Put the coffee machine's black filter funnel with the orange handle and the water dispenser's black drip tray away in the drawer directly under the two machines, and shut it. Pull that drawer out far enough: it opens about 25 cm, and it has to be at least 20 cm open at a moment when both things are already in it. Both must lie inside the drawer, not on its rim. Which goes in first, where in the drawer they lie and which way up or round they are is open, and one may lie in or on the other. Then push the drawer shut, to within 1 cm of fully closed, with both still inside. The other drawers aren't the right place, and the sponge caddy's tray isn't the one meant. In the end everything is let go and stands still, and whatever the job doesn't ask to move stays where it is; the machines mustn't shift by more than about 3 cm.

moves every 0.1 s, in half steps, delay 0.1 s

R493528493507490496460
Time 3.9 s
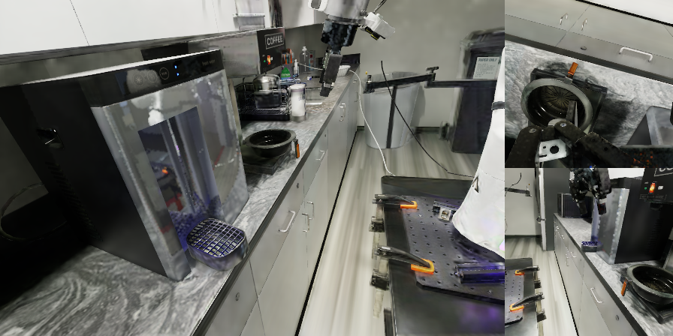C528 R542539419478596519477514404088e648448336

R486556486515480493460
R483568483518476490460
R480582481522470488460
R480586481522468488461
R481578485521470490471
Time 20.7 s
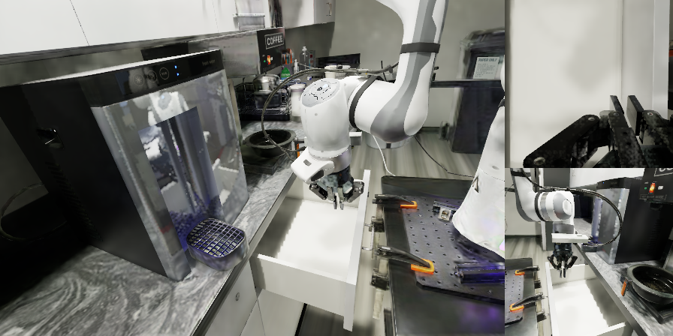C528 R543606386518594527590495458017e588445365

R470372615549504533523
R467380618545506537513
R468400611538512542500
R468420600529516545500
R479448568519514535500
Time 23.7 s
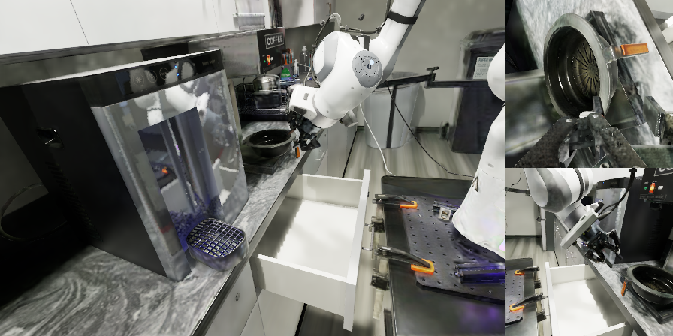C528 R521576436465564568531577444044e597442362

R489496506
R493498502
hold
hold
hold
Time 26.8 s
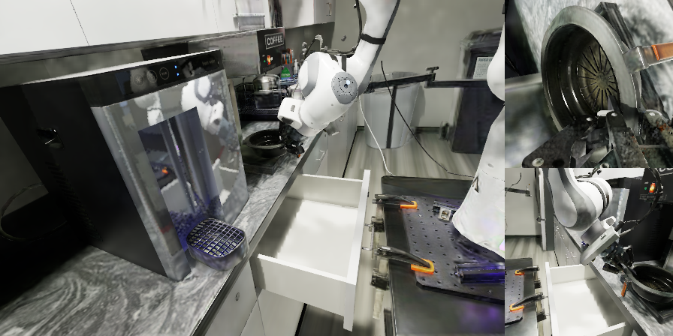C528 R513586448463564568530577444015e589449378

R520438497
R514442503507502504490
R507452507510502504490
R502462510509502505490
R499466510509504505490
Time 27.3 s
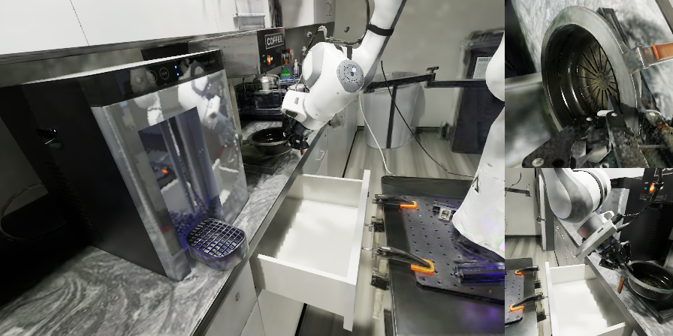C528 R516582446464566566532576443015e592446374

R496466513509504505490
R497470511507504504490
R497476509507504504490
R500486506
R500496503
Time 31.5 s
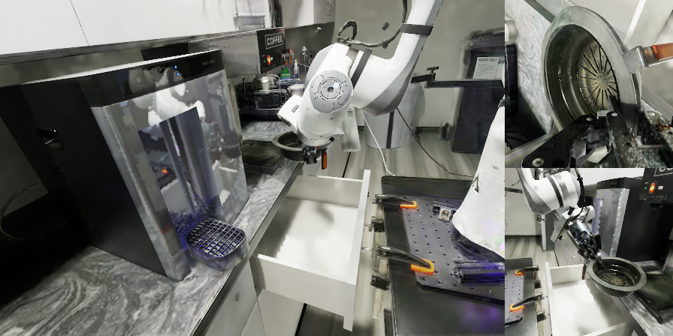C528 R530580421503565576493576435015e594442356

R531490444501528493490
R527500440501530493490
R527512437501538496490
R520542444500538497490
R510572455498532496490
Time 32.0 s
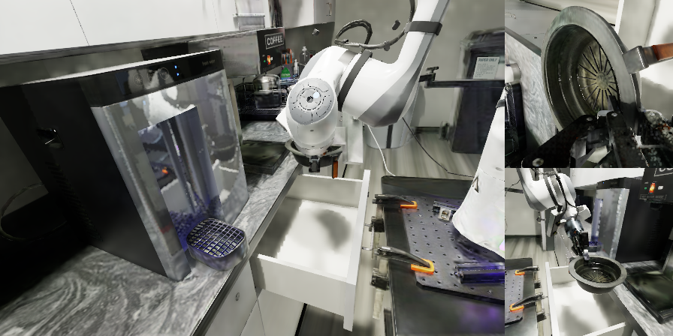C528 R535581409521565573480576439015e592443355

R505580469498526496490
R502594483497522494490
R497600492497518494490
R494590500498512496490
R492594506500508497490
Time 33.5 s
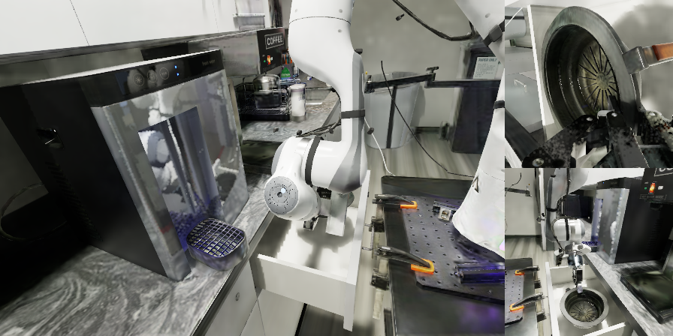C528 R535625404536566566468575443015e556472381

R497550503
R497544503
R497530503
R500524503
R500520503
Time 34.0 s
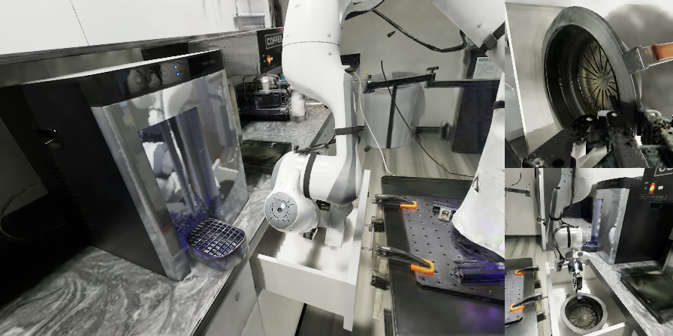C528 R534633404536566566468575442015e552479383

R500518503
R500518503
R503518503
R503520503
R503514503
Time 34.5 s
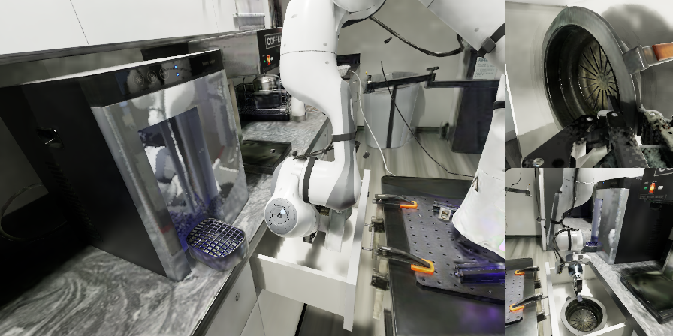C528 R534637404536566566468575443015e550482384

R501508501
hold
R503502500501496499529
R503502500501496499529
R503502500501496499529
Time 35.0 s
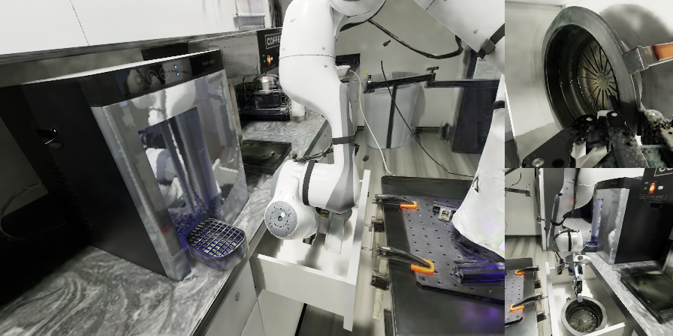C528 R534638405536565567468576443020e549484384

R504504498500498500519
R504504498500498500510
R504504498
R504502498
hold
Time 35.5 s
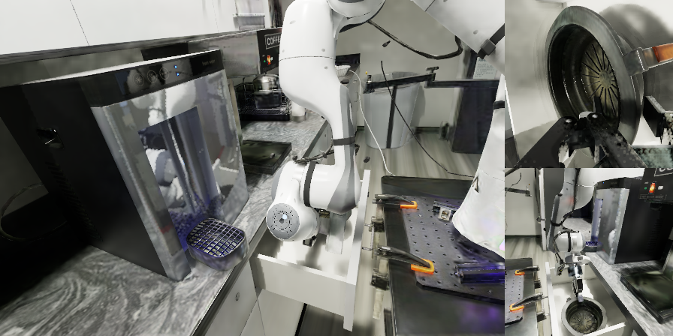C528 R534638405535565567470576443044e549484384

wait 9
R491480486
R485464472
R479448461
R479434452
R480414445497488497540
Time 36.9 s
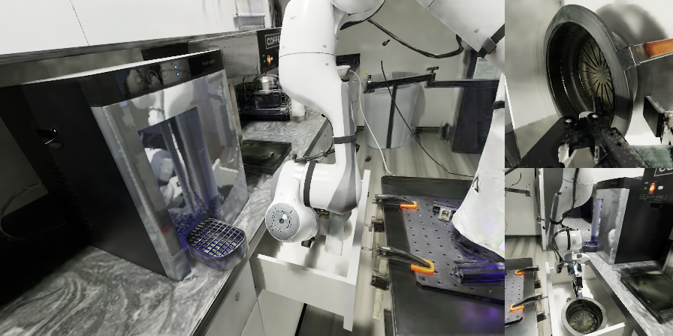C528 R532636402534566568469576442044e550482382

R480400442493472496540
R486388442490460496540
R488380444489454495532
R483380445487450496523
R482380447486446497514
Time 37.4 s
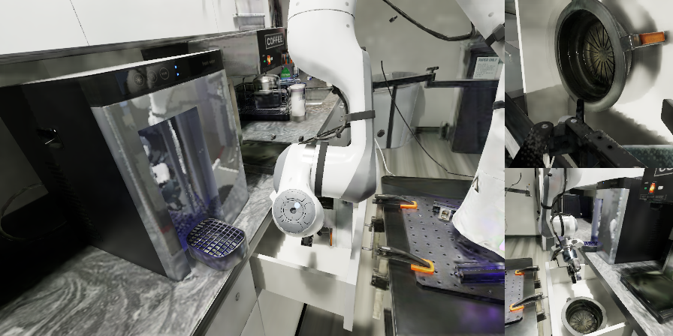C528 R526621390521568570480573435079e556468374

R476388450486446497500
R475392451486446497500
R464406454484446496500e613414425
R455416454486446495500
R442432453484446493500
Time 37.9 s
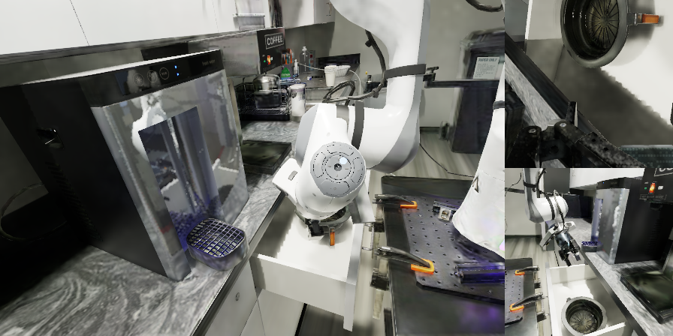C528 R520604379498574567502567426088e572452363

R431446448486446492500
R447462460490460493500
R440474459490462493500
R430482455489460492500
R434486462487464493500
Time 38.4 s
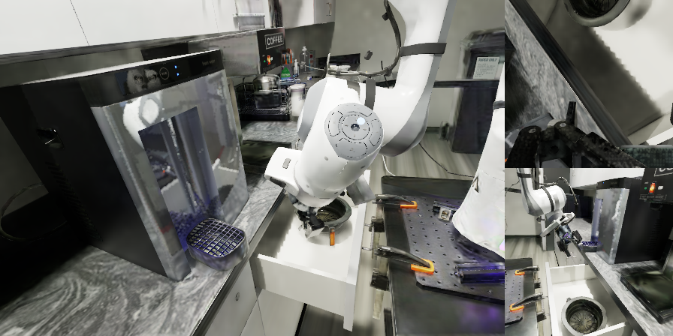C528 R511597370484579559525561424088e581446356

R423484459487462493500
R413484455486460492500
R423486465487466493500
R416490461487464493500
R413494455484460490500
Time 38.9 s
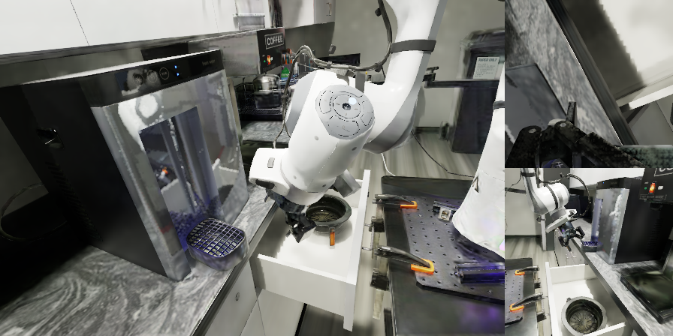C528 R500594362475584549543555428088e581446357

R424498461486466492500
R420498459484466490500
R423498459484468490500
R423498459483468492500
R439498469487478493500
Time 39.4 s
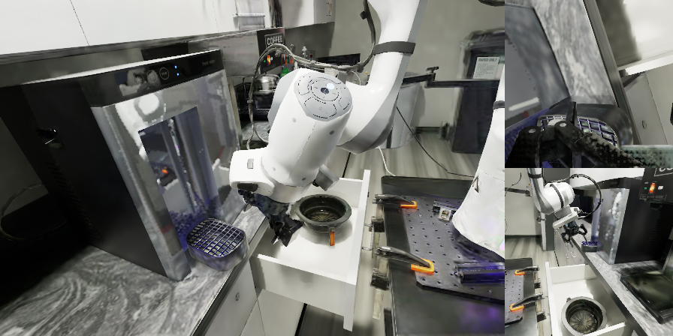C528 R489593355470587538560549436088e578448359

R446500473487480493500
R450498474487482493500
R451498476489484495500
R453496480489486495500
R457496481490488496500
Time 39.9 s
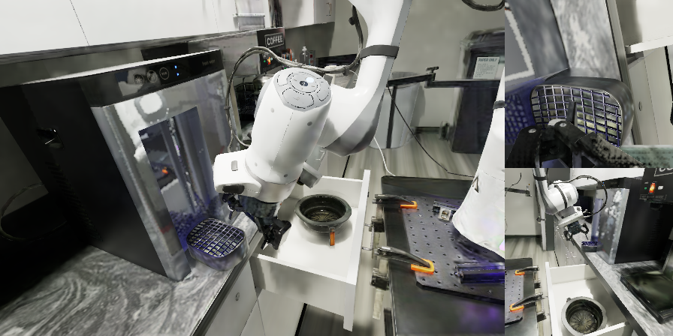C528 R483592351468589532568545442088e575450362

R459496482489488497500
R461496482489488497500
R463496484490490496500
R463496487490492496500
R469496489491494497500
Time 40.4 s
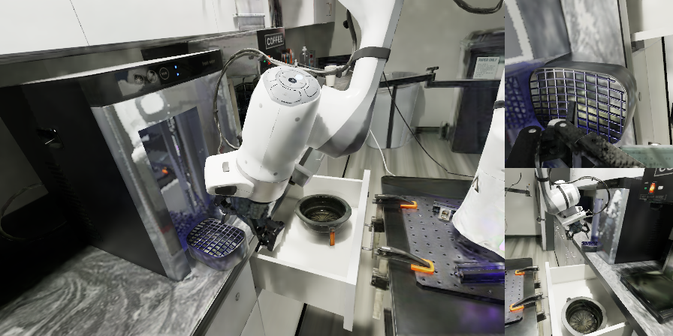C528 R480592348468590528572543446088e573451363

R472496492491496497500
R477496495491496497500
R477496495493498499500
R479496496493498499500
R479496496493498499500
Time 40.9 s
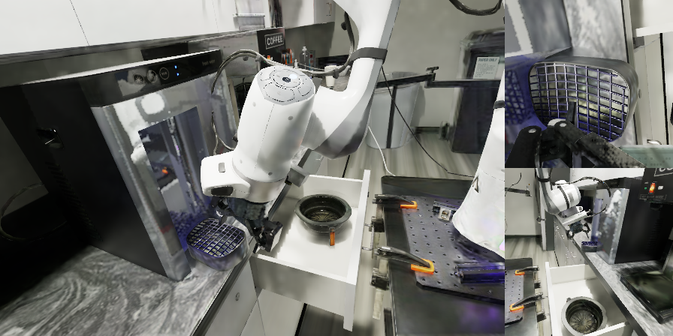C528 R479592348468591527574542446088e572452364

R480496498493498499500
R487498499
R493502499
hold
hold
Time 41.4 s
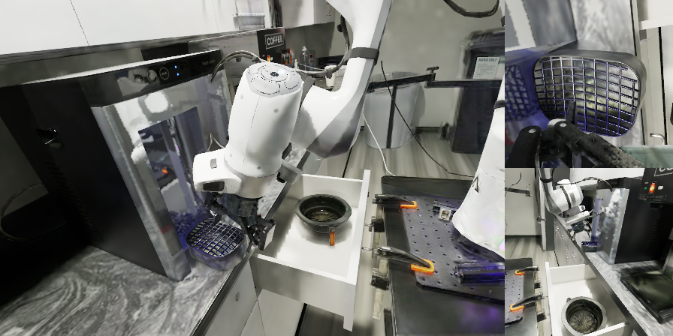C528 R476592348468592523574539446088e572452366

hold
hold
R501496501
R501496501
R501496501
R501496501
R501496501
R501496501
R501496501
R501496501
R501498501
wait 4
R496520507
R488540513503500500500
R485552516
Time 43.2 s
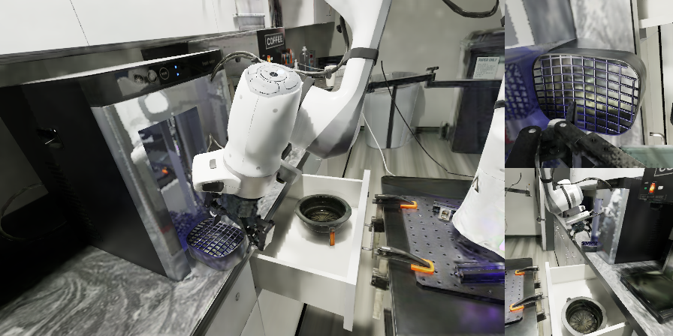C528 R476592348468592523574539446088e571453366

R480560512
R479556508
R479548502
R480540500
R482536502
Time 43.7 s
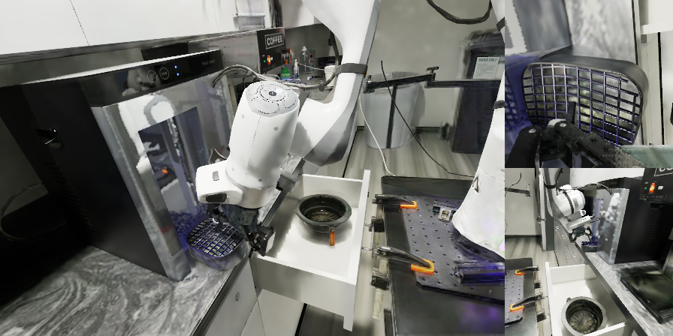C528 R475598349469592523576539447088e567456368

R484534502
R489534503
R497532500
R506528497
R514524494
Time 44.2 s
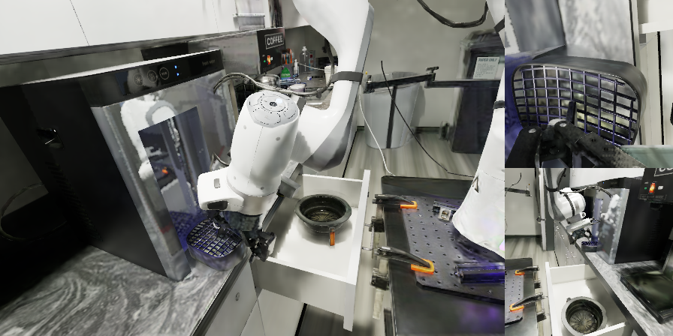C528 R475601349469592523575539447088e565458369

R525524491
R534522488
R538522486
R541522486
R535522489
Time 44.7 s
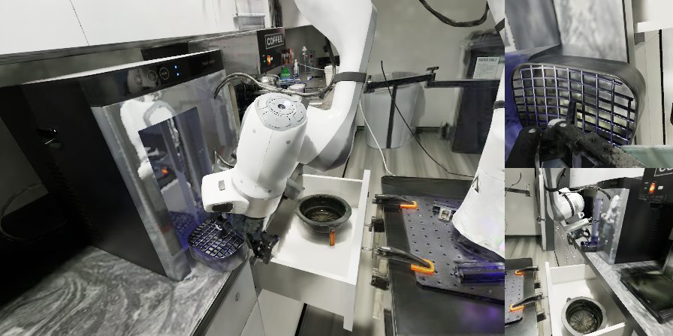C528 R477601348467592523575540447088e565458369

R535522489
R535522489
R537522488
R538522486
R534522488
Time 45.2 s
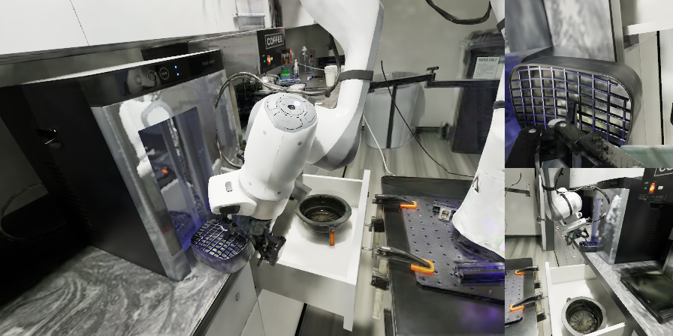C528 R480601347467591524575540447088e566456367

R528522491
R524522492
R521522492
R520522494
R520522494
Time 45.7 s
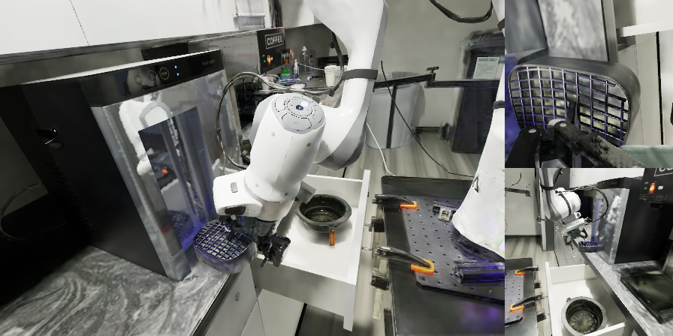C528 R481602346467591524574541447088e567456367

R517522494
R517522494
R511500497
R506480500
R507464498
R506448500
R516448507507496515500
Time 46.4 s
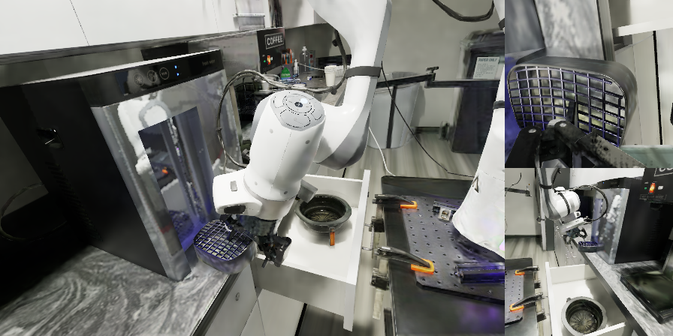C528 R482600345468592524574540446088e568455366

R526454514516490529500
R537464516521488539500
R541468512522490543500
R538468512524492545500
R529466511522492543500
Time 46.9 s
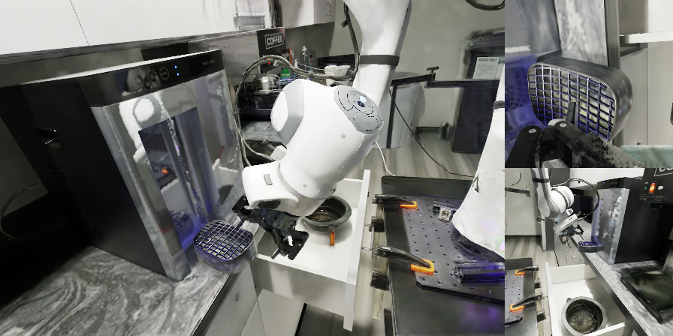C528 R488595347452582530570557457088e575450360

R519466507519494538500
R513470504519492538500
R507476501518492539500
R504480498515492536500
R500490494513492535500
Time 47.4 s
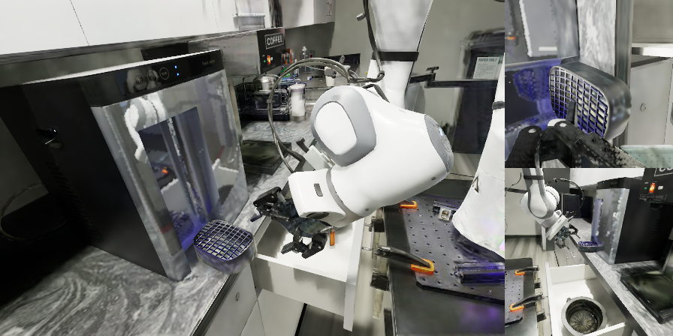C528 R493593349434565538558576469088e579447355

R494496492513490535500
R493506487512490534500
R493512485505492524500
R491514483500496514500
R487510485496498507500
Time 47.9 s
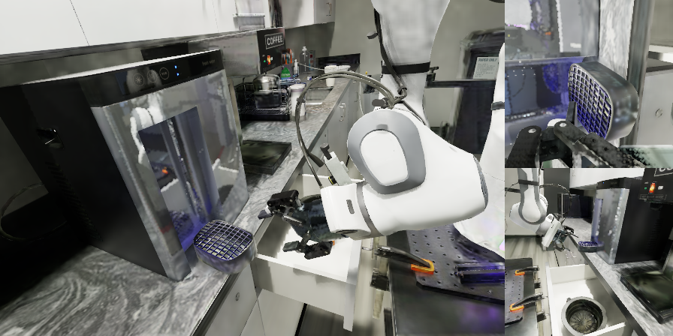C528 R495592350423549540545587481088e575449354

R484504488496498507500
R483500486494498506500
R483500486494498506500
R486502489494498506500
R489504492
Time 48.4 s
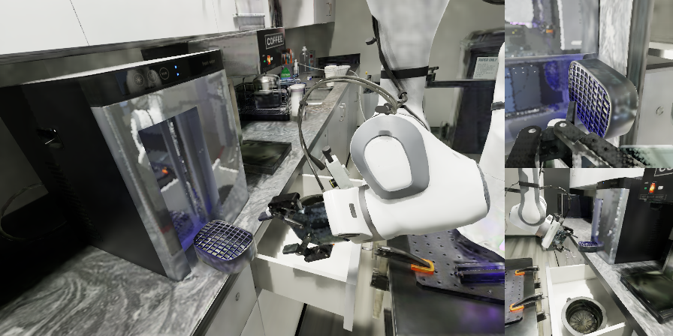C528 R494592349421547539543588481088e573450354

R493504496
R497504497
hold
hold
hold
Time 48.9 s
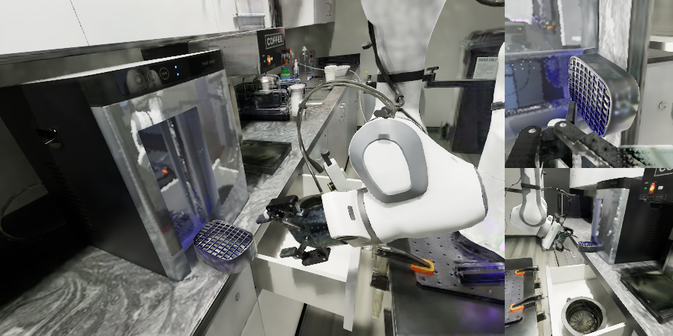C528 R493593347420547538542588479088e571451355

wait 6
R496506502507500513500
R490514502513500527500
R491528497518500536500
R496546493518500536500
R491556495518500536500
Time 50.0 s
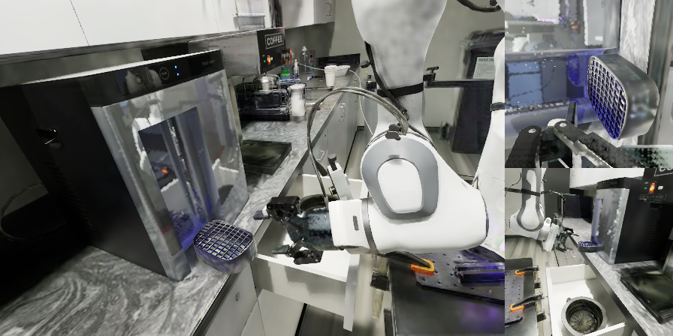C528 R490591348414531541528595487088e564457355

R482558499518502536500
R462550511513502527500
R450544521509504517500
R458530521506504508500e464548488
R462516522503504506500e484522488
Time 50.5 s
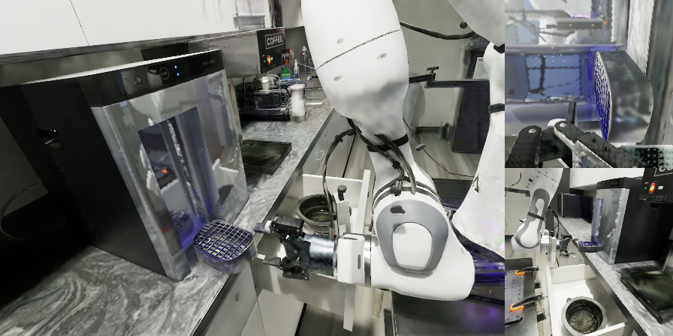C528 R486597349410509542508600496088e545475354

R468508516
R479508508
R489510506
R496514504
R500516503
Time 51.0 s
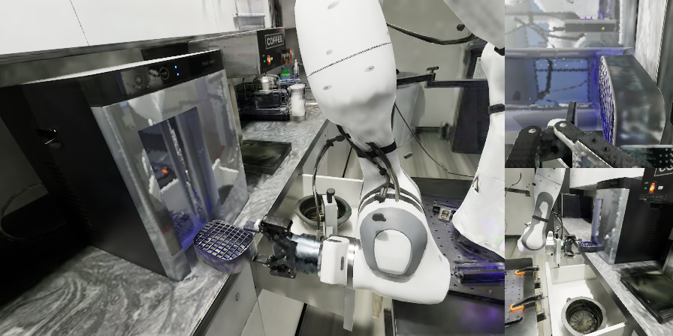C528 R481597351410505543504600498088e544478353

R500516503500502494460
R501516501500502494460
R500514503500502494460
R500510503498500496460
R500506503500500497460
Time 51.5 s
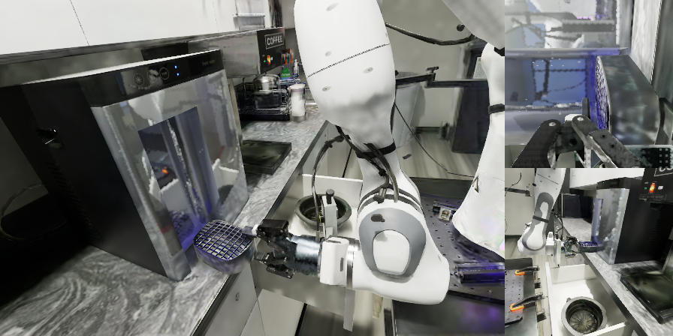C528 R481598352410506543506600497060e544478353

R499502501501500499460
R500498500500500500460
R500500500500500500460
R500500500500500500460
hold
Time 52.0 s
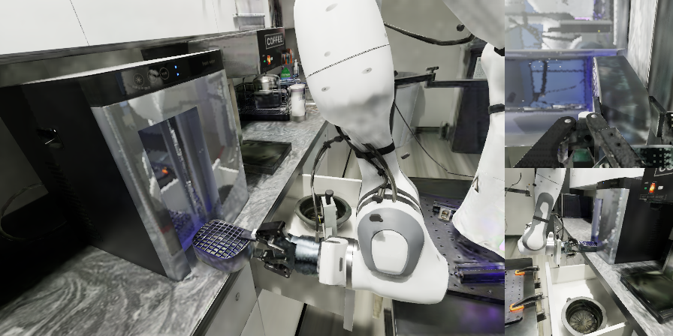C528 R481599352410507543506600497045e544478353

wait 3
R504488498
R507476496
R517460491
R525444488e541442481
R525446494e541442481
R523452500
R517462502
R516472504
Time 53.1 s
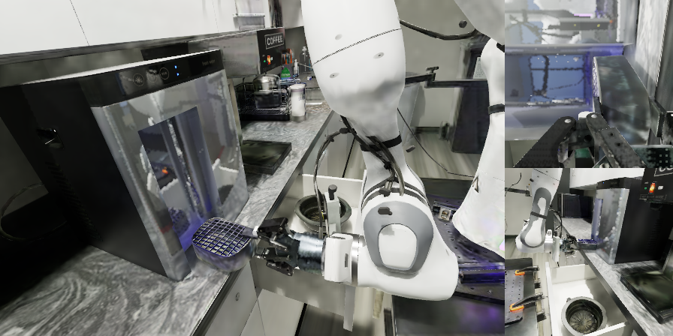C528 R482595350410507542507600497045e546474352

R514476505
R514478505
R511480503
R507484498
R504490498
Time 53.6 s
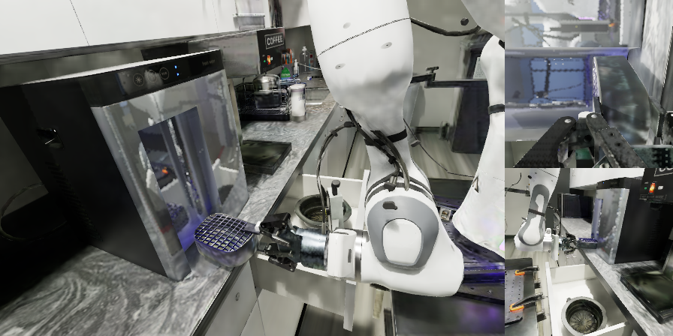C528 R484592350410507543507600497045e548471351

hold
hold
R499504501
R499506501
R499506501
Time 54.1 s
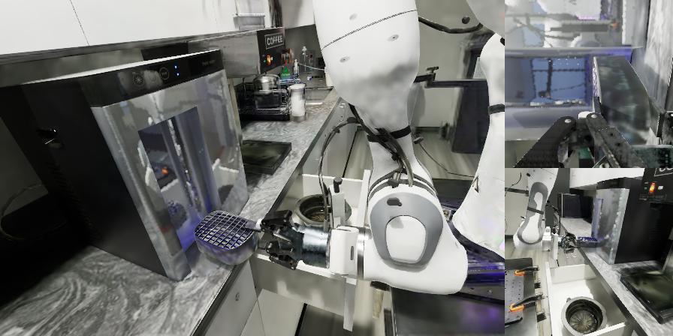C528 R484591350410507543506600497045e549470350

R499506501
R499506501
R499506501
R499506501
R499506501
R499504501
R499504501
R496504502
R496502502
R496502502
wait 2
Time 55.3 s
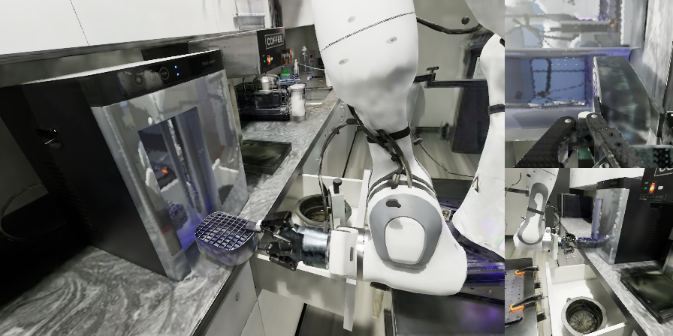C528 R484592350410507543506600497045e549470350

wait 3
R527496487
R555492475501500499490
R580490463
R571486466
R569474477501504487490
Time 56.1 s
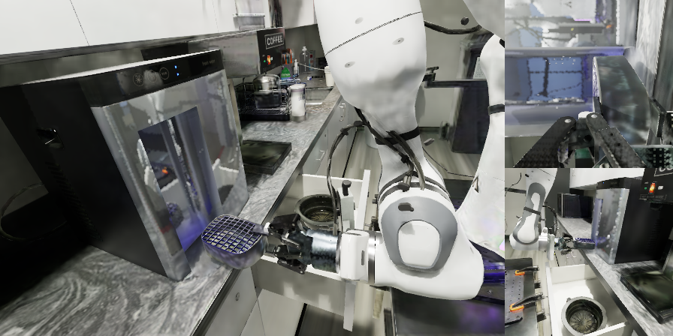C528 R490593348411509544508600496045e549470350

R569464491498508473490
R564452503498512462490
R555436514499512455490
R549426527502512452490
R546426533502510452490
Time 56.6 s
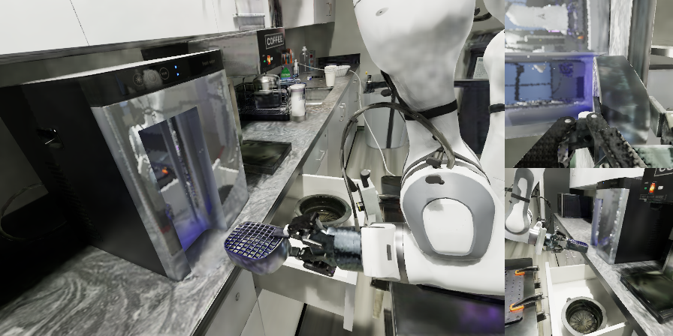C528 R500592344418530550528595489045e560459348

R547432537505510452490
R549440539505508452490
R546452541503508450490
R545462543502508452490
R541470547502510452490
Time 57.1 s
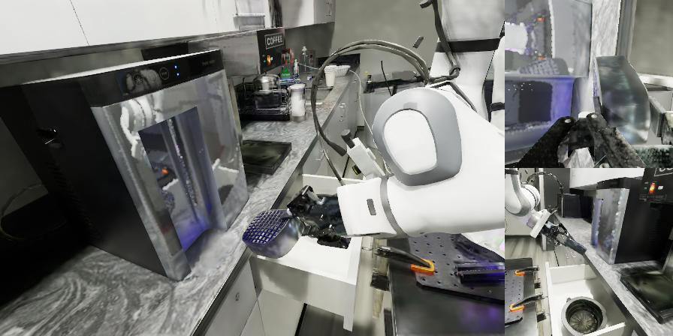C528 R507586349437555555556581482045e588443344

R538478547500510450490
R535484547499510449490
R531488546498510451490
R525492543496510449490
R522494541496510449490
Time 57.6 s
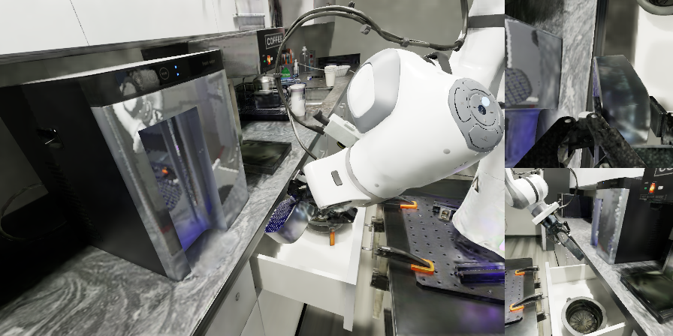C528 R514584358464572559576559474045e599441342

R519498541493508449490
R519502541493508449490
R521506545495510448490
R522512546495510445490
R519532543495510442490
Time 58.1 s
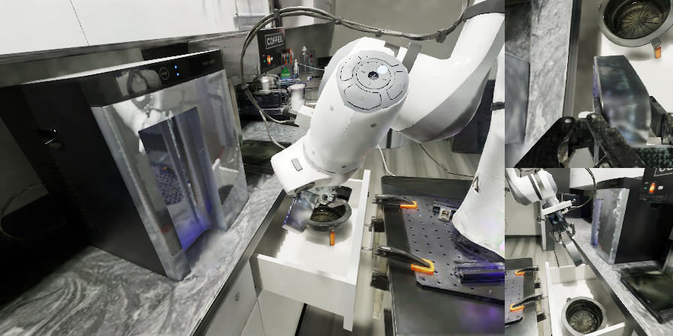C528 R519584366493581558587533464045e597441345

R516550541493512441490
R509576528492510448490
R502596518491508458490
R499596510492506465490
R495598509494504472490
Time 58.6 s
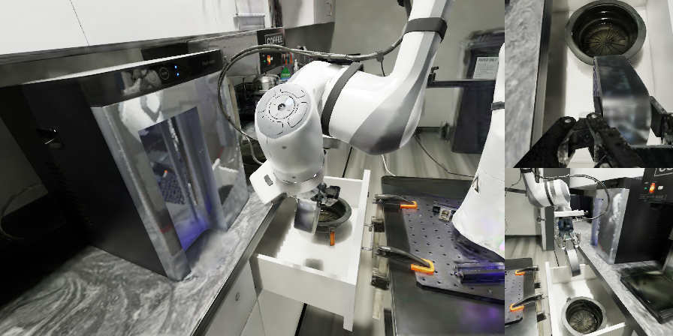C528 R522593372521581555590507456045e581446354

R487598510498500476490
R486584512500500480490e405568533
R489582509501498487490e417564523
R490572504504498493490
R490562502506496497490
